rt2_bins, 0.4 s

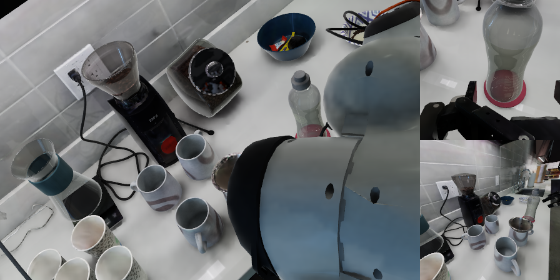R 592 88 136, 21 78 -59, 96 -28 -2, 87. Camera -1 -1 846, 54 39 -75, 23 -92 -31

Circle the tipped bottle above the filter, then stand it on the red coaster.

0 127 128 128 128 129 127 0
